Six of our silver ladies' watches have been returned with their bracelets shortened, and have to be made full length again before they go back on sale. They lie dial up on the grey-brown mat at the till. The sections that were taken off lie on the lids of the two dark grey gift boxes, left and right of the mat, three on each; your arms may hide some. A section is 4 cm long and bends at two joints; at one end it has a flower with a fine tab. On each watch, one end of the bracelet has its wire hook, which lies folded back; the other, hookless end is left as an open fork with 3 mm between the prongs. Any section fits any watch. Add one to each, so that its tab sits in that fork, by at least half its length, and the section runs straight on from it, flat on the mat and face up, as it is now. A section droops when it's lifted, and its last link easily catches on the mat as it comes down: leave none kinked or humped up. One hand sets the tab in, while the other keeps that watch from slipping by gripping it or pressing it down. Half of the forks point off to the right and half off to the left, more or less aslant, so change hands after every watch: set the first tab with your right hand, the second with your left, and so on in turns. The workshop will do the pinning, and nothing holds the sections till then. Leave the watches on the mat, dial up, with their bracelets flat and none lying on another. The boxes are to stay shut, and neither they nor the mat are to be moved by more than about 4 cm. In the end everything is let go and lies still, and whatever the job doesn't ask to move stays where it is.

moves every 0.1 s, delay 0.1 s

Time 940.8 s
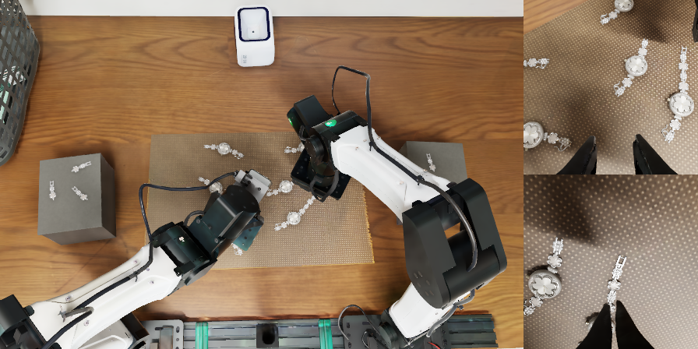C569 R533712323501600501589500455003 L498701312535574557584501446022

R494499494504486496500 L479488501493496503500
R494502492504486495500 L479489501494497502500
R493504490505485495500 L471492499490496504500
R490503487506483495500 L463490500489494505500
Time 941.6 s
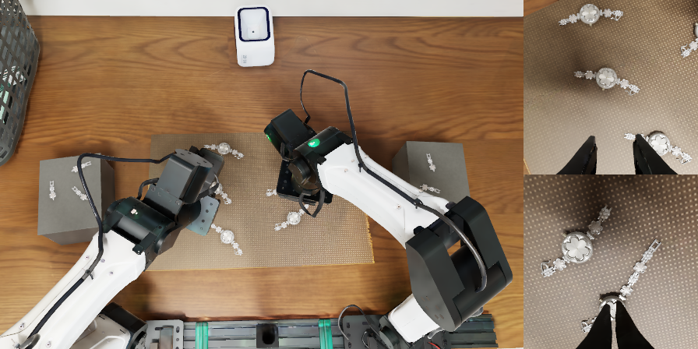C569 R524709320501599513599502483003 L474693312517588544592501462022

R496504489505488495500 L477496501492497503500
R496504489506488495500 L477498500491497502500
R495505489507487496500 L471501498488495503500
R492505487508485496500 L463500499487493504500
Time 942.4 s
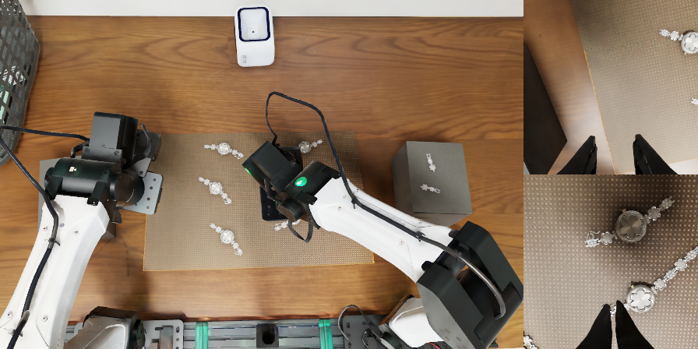C569 R516708314494596527599503511003 L451688313504596527598501481022

R492507487510484497500 L462500500488492501500
R493507487510485497500 L463501500488492500500
R493507486510485497500 L463502500488491500500
R493508486510485498500 L462503500488489499500
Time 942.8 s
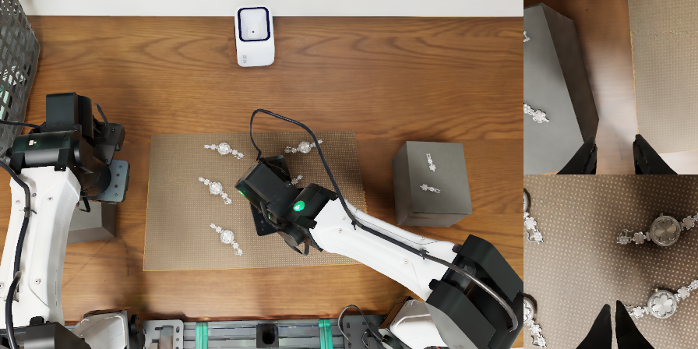C569 R510708311487592536596503528003 L437686314500599516600501494022

R493508487510486498500 L464504499489489499500
R493509487510485499500 L463504499490488499500
R492509486510485499500 L461505498490487499500
R494509486509486499500 L464505497491488499500
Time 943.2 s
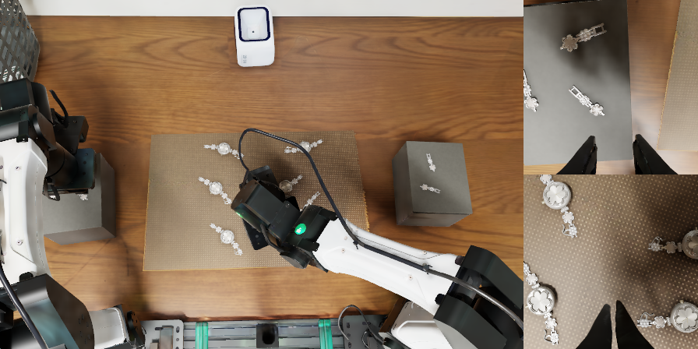C569 R505708308476587543590503543003 L423686315500600509600500509022

R492509485510485500500 L465512497492486499500
R490510485511484501500 L465518497492483499500
R494510486509486499500 L473518496493486499500
R494511485510485500500 L485513497494490499500
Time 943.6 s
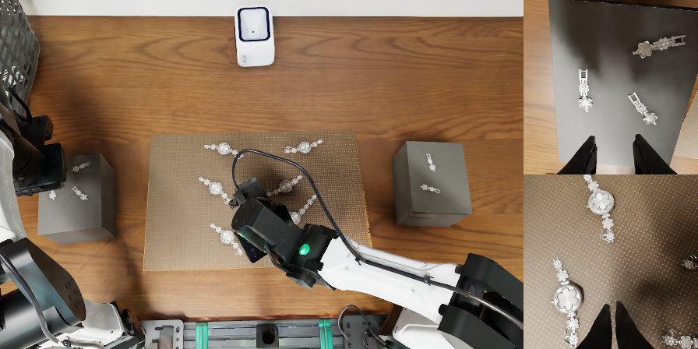C569 R499708305464580547582503557003 L412688314500600503597499524022

R490510484511483503500 L495507499496495499500
R495511485508487501500 L498506500497497499500
R496514485506487500500 L499507499497497499500
R493514485506486502500 L499507498496497499500
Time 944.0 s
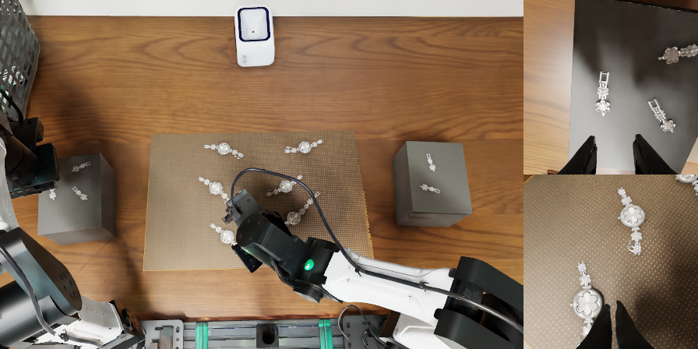C569 R494708303452572551573501568003 L409688314500600502596500528022

R492516484506486502500 L499507498496497499500
R498521484502489498500 L499506498497498499500
R502525487501490497500 L500503498
R502524489501491499500
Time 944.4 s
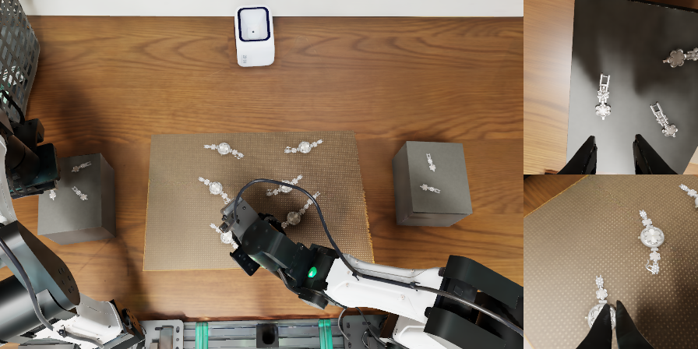C569 R490708302442563551566500575003 L409690314501600500595499530022

R503526490501491499500
R504527491500491498500
R505527493500491498500
R505525493500492498500
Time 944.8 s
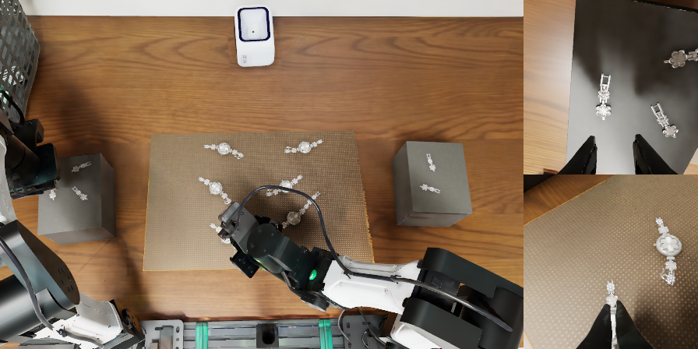C569 R488710301434558549560500580003 L409690314501600499595499531022

R507523491499494497500
R508520491498496496500
R508517492498497496500
R508515493498498496500
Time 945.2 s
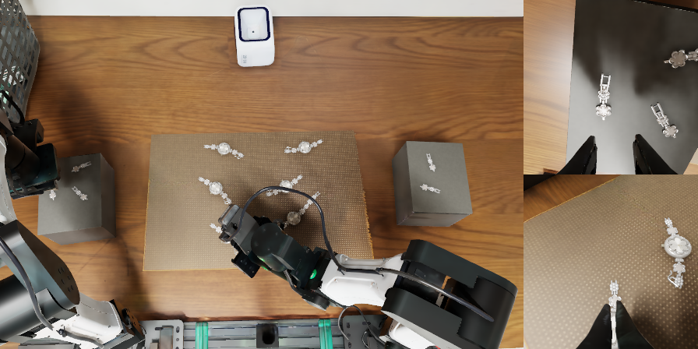C569 R487712301432556546555499583003 L409690314501600499595499531022

R508515494498499496500
R508515494498499497500
R506512495498499497500
R504508497
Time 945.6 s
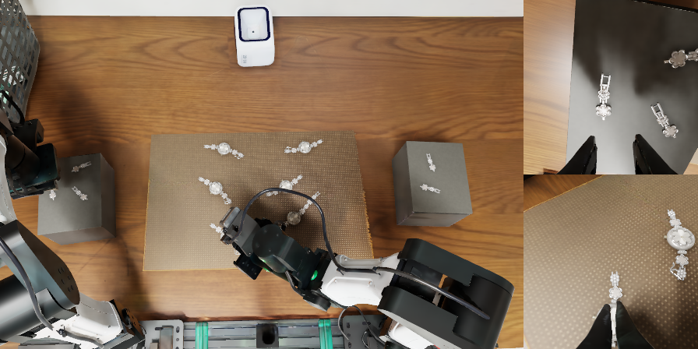C569 R489715300432558545555499584003 L409690314501600499595499531022

R502503499
R502503499
R501502499
hold
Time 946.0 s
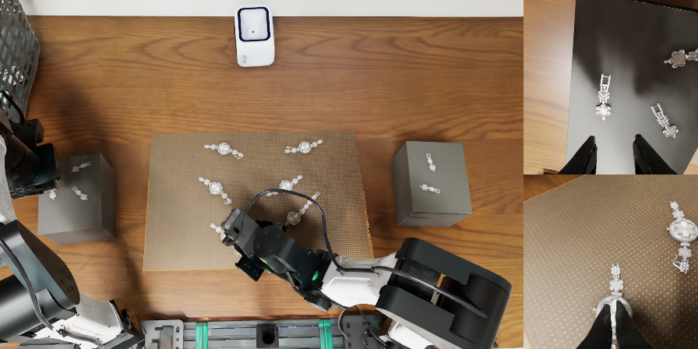C569 R489716299432559544554499584003 L409690314501600499595499531022

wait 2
L498504496500501500500
L497507494500502500500
L498510491499503500500
L500510491499504500500
L501510491499504500500
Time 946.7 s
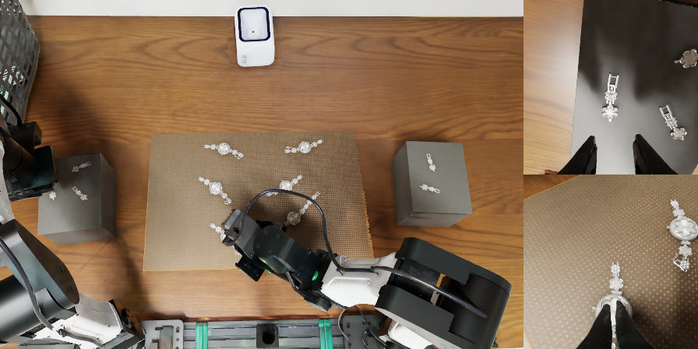C569 R489716299433559544554499584003 L408692313501600499595499531022

L500509493500504500500
L500508493500504500500
L500507495500504500500
L501508497500503500500
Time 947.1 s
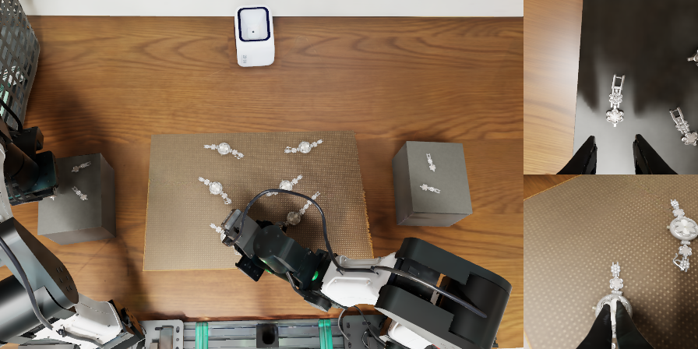C569 R489716299433559544554499584003 L407694312501600499596499529022

L502507497
L502506496
L503505496
L502505496
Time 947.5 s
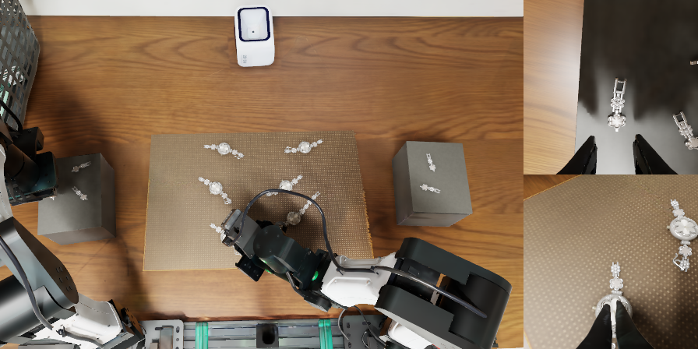C569 R489716299433559544554499584003 L407695312501600499596499529022

L502505496
L502505496
L502503497
L501501498
hold
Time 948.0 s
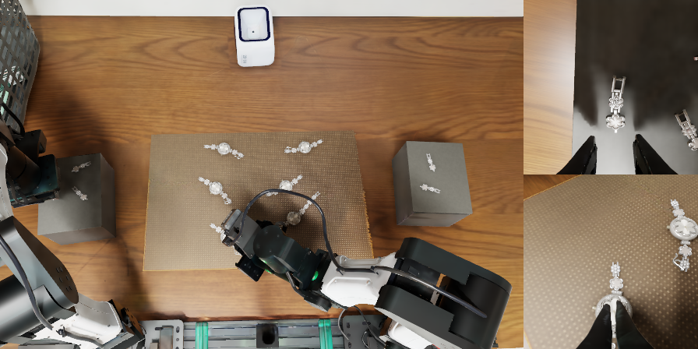C569 R489716299433559544554499584003 L407696312502600498596499527022

hold
hold
L500498500
R497502503 L499500504
R494503505500499500500 L499501507
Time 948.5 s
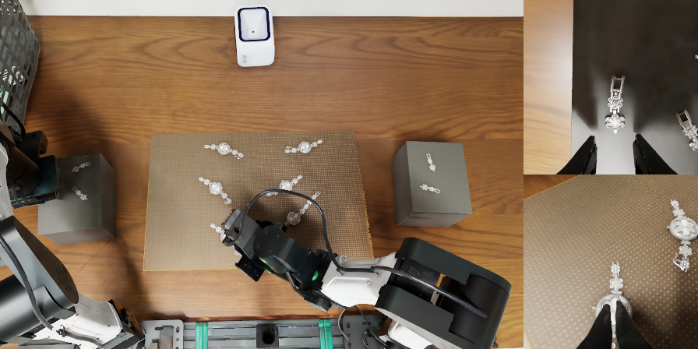C569 R490717299433560544554499584003 L407696312502600498596499527022

R492502506500498501500 L498502509
R489498508501498503500 L499503508
R488496508502498504500 L499504507
R490497507502498503500 L499504506
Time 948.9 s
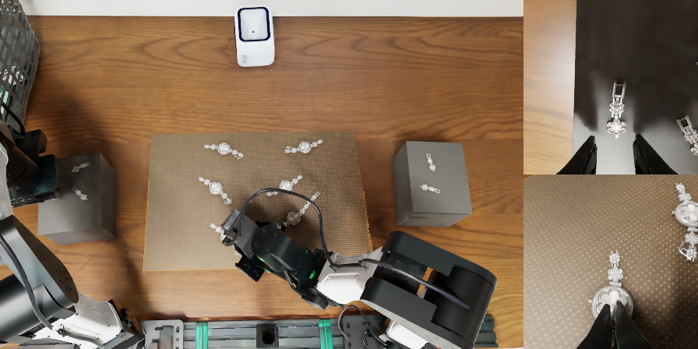C569 R490720300434562542554499584003 L407697312501600499596499527022

R492495506502498503500 L500505505
R493495505502499502500 L501506505
R494495504 L501508504
R495495504 L501509503
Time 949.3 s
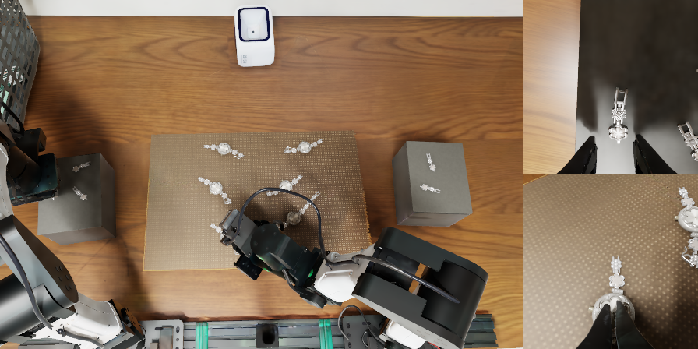C569 R489721300433561542553500585003 L406697313500600500596500527022

R494495505 L502508501
R494495504 L503508500
R495495504 L503507500
R497495503 L503507501
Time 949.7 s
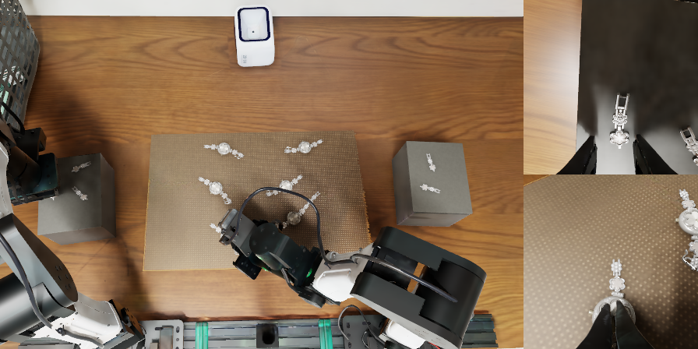C569 R488720300433561542553499585003 L406697313500600501596500527022

R497496503 L502507501
R498497502 L502505501
R498498501 L502503501
hold
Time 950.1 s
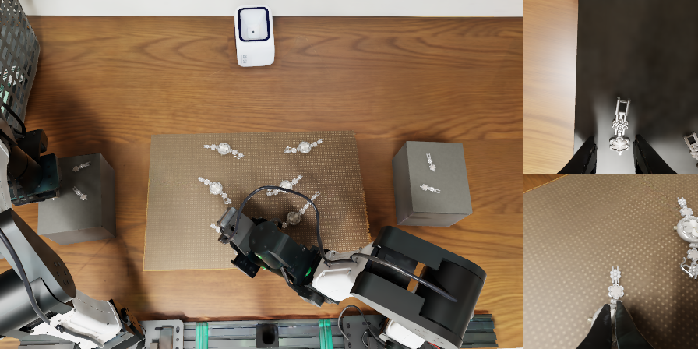C569 R487720301432560543553499585003 L406699313501600499596499527022

hold
hold
hold
L500501500
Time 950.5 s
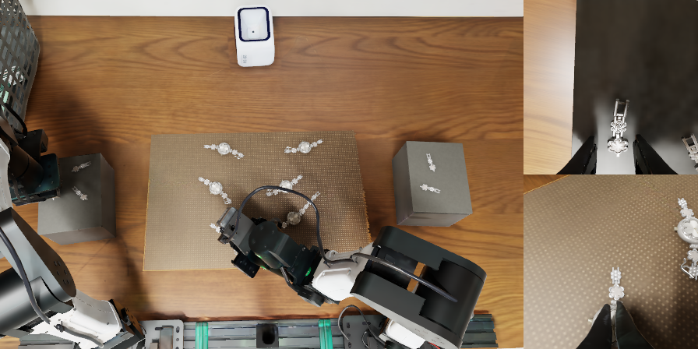C569 R487719301432559543553499585003 L407699314501600499596499528022

L500502500
hold
hold
hold
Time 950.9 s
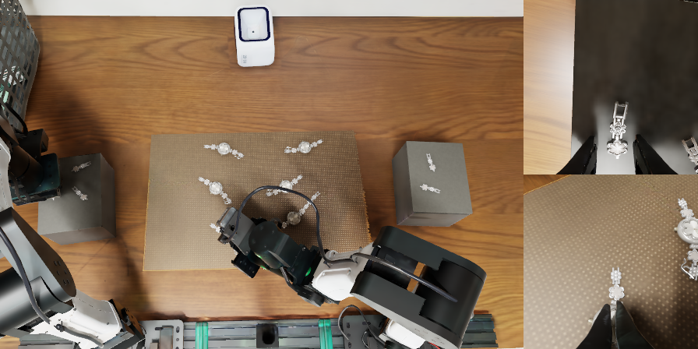C569 R487719301432559543553499585003 L406699314501600499596499527022

hold
L500502499
L500503499
L500503499
L500503499
L500503499
L500503499
L500503499
L500503499
L500503499
L500503499
L500502499500500500494
L500502499500500500494
L501502499500500500488
L501502498499500500491
L501502498
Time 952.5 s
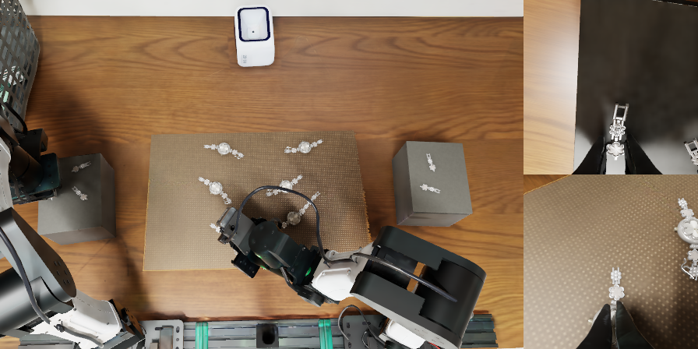C569 R487719301432559543553499585003 L406699314500600499596500527012

L501502498
L502502498
L502499498
L501497499
L501495499
L501493499
L500489502
L499486504
L497486506
L495487509503500501500
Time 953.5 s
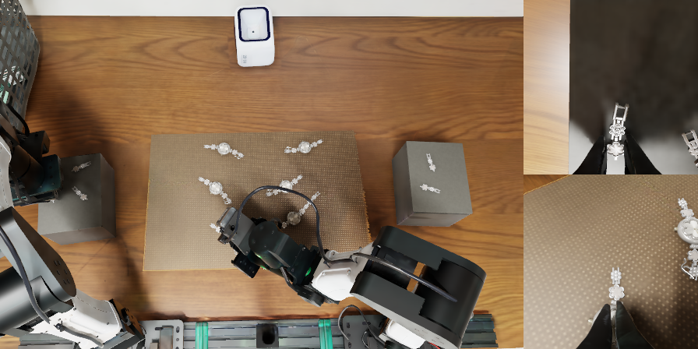C569 R487719301432559543553499585003 L407699313501600497596499527012

L496488507503500501500
L496488507503500501500
L496488507503500502500
L496488507503500502500
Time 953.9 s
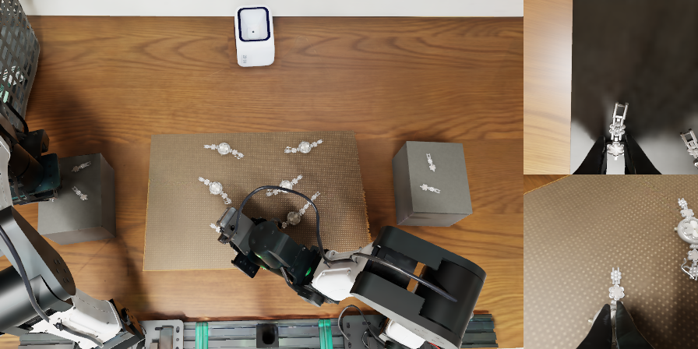C569 R487719301432559543553499585003 L407698313501600497596500527012

L496491506503500501500
L498494503
L499496501
L500498500
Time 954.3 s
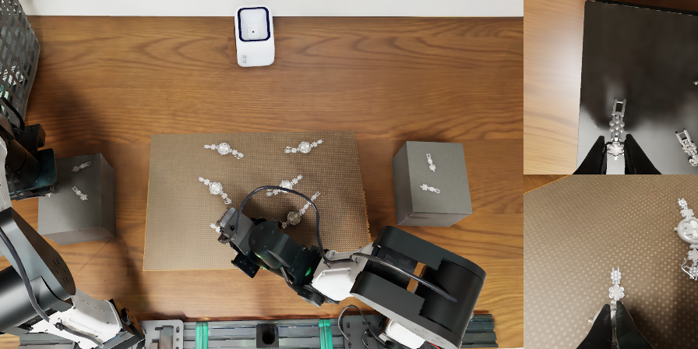C569 R487719301432559543553499585003 L406696315500600499596500527012

hold
hold
hold
hold
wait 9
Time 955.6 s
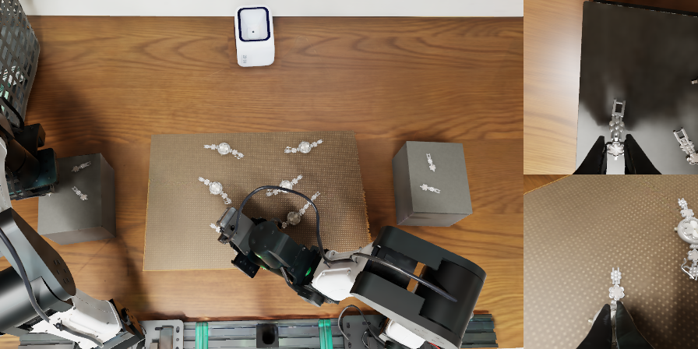C569 R487719301432559543553499585003 L406696315501600499596500527012

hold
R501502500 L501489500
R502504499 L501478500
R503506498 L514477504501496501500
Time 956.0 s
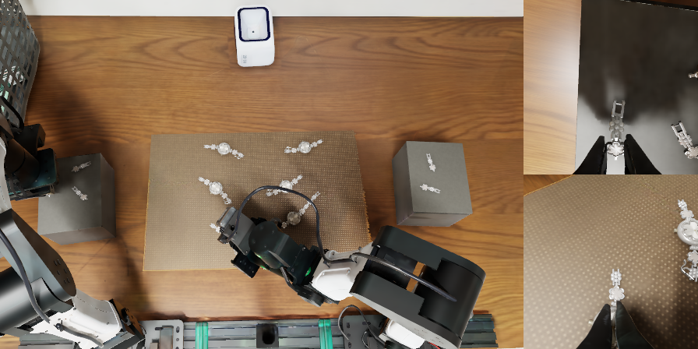C569 R487719301431559543553499585003 L407694314501600498596499527010

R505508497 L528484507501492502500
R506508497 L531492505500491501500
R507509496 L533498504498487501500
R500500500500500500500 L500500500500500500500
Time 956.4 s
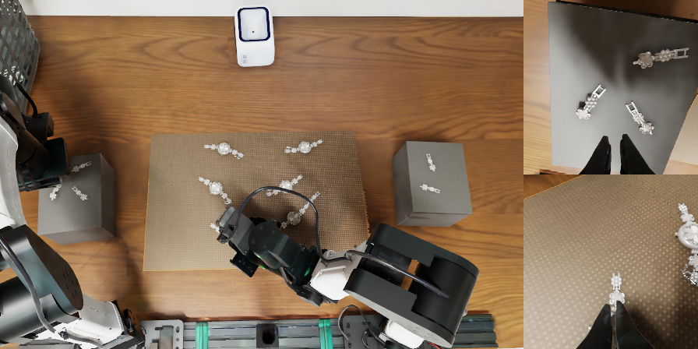C569 R486719302431558543553499585003 L414688317500600501596500529007

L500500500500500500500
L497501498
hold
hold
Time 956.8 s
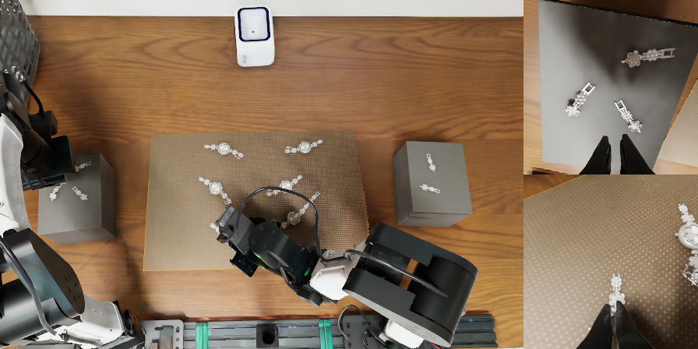C569 R486720302431557543553499585003 L415687317500600501595500530007

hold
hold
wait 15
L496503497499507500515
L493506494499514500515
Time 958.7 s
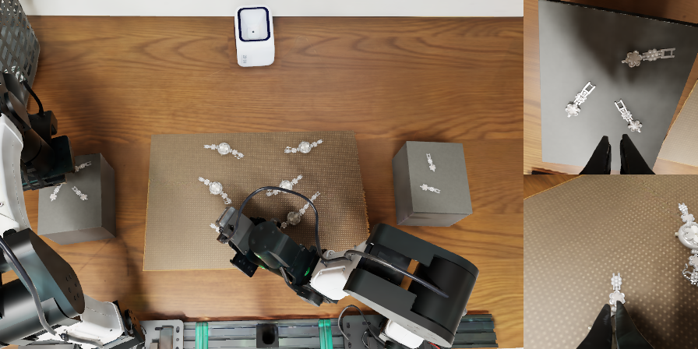C569 R486719302431558543553499585003 L415687317500600501595500530011

L490509492499521500508
L487510490499524500500
L485508491500526500500
L486508491500527500500
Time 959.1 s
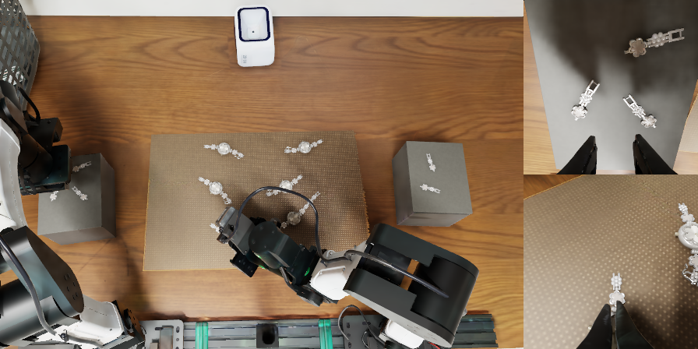C569 R486719302431558543553499585003 L413690314501600499599499514022

L486508492500527501500
L486508492500526501500
L489505494500521501500
L490505495500518500500
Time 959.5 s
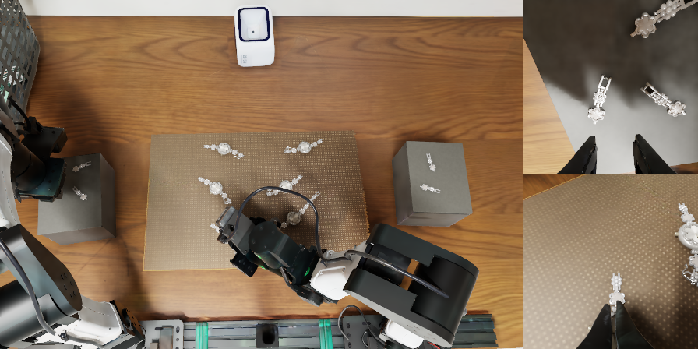C569 R486719302431558543553499585003 L410693312501600498600499490022

L491506497500516500500
L491507496500515500500
L493509498500511500500
L495510500500507500500
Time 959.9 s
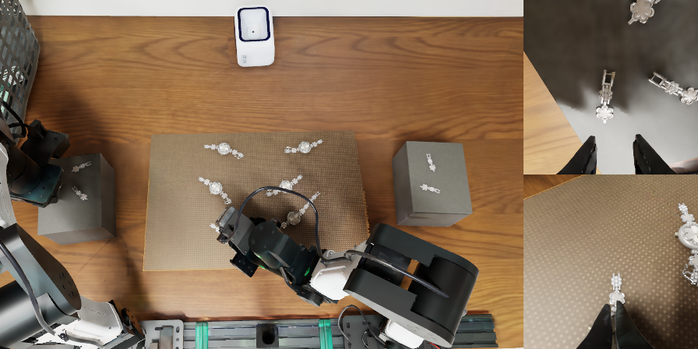C569 R486719302431558543553499585003 L408694311500600498597499476022

L496509501500504500500
L497507500
L497506499
L497506499
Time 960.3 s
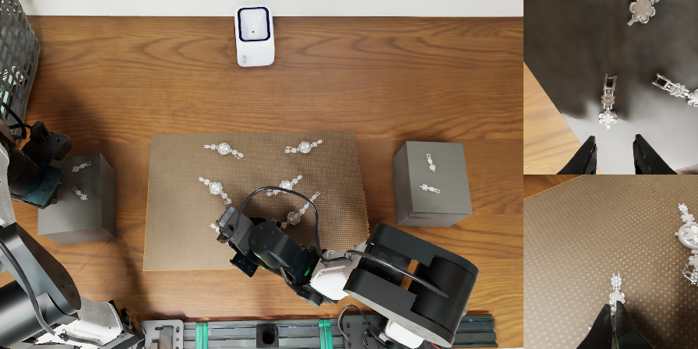C569 R486719302431558543553499585003 L408695311500600499596500473022

L497505500
L497505500
L498505499
L498504499
L499503499
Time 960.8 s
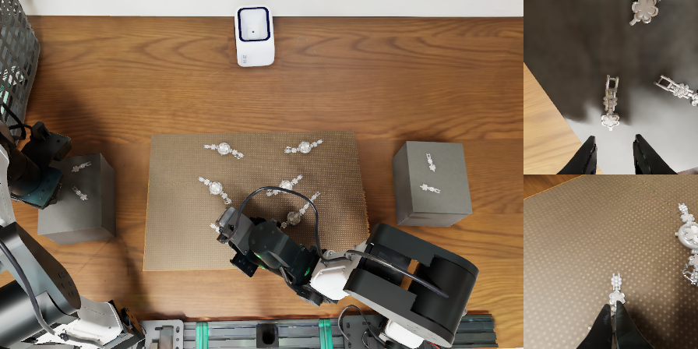C569 R486719302431558543553499585003 L407695311500600499596500472022

L500502500
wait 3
L500502503500501500500
L501504506
L502505508500502500500
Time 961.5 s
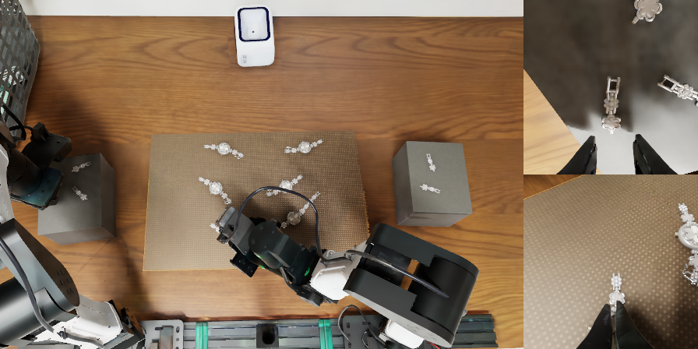C569 R486719302431558543553499585003 L407696311500600498596499471022

L502503507
L502502505
L502502505
L503503504
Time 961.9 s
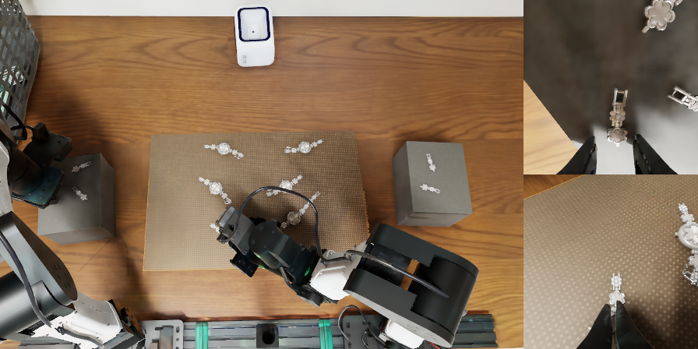C569 R486719302431558543553499585003 L406698312501600498596499471022

L504504502
L504504501
L504504502
L504503502
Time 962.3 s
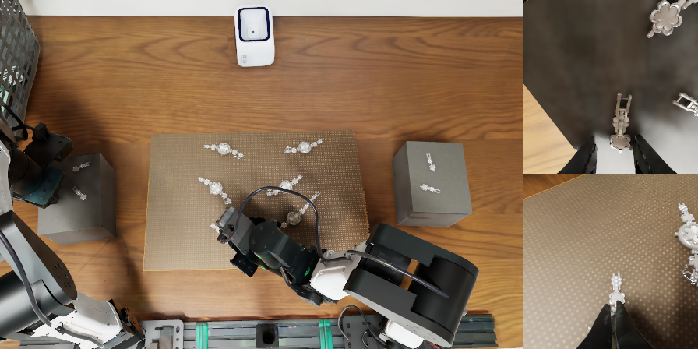C569 R486719302431558543553499585003 L406699312500600498596499471022

L504502501
L504502501
L504502501
L504502501
L504502501
L504502501
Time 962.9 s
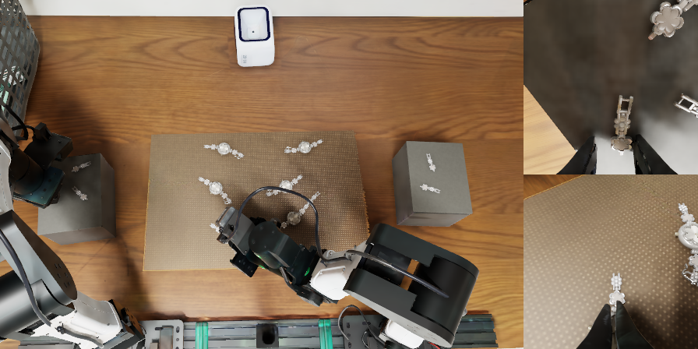C569 R486719302431558543553499585003 L406699313500600498596500471022

L504502501
L504502501
L504502501500501499486
L504502501500501499486
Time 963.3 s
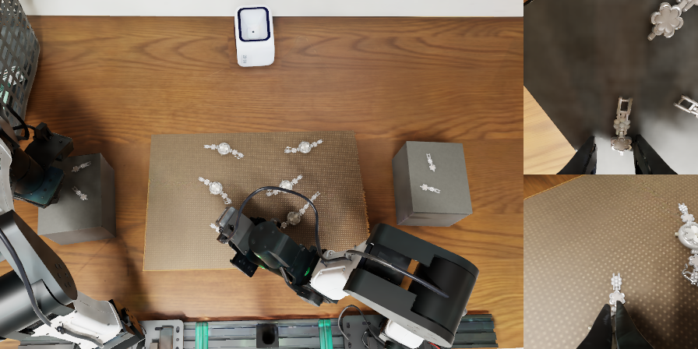C569 R486719302431558543553499585003 L406699313499600498596500470019

L503502500500500499493
L502502499
L501502499
L502502499
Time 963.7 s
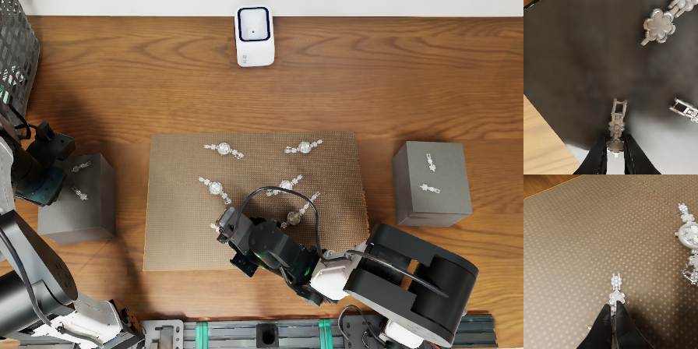C569 R486719302431558543553499585003 L406699313499600498595500470011

L500500498500500499506
L497498498
L497496498
L498494498
L499491501
L498487504
L498487504
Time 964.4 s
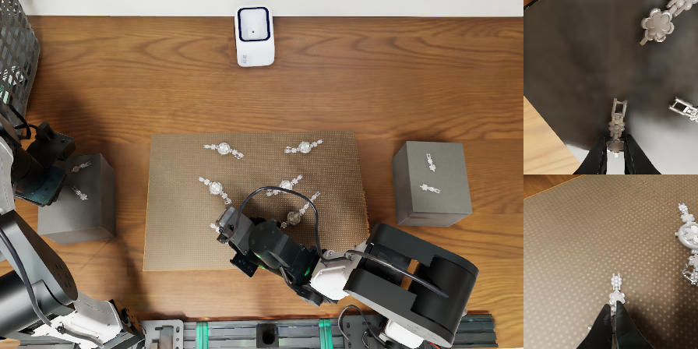C569 R486719302431558543553499585003 L407699313500600497595499469011

L495488506
L495489506
L496489505
L496489505
L496489505
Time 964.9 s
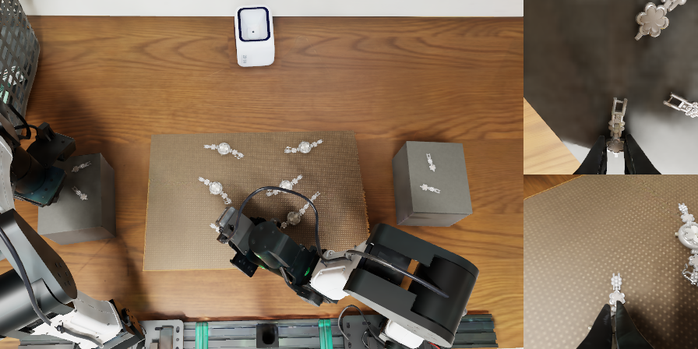C569 R486719302431558543553499585003 L407699313500600497595499469011

L496491505
L498494503
L499497501
L500498500
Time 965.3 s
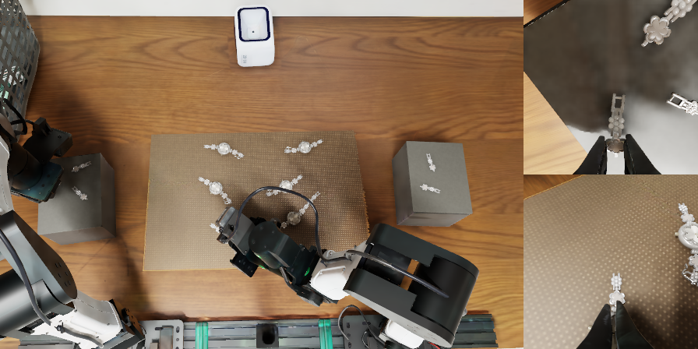C569 R486719302431558543553499585003 L406697314500600498595500469011

hold
hold
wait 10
R501501499 L501488500
R503502498499501499500 L502477501
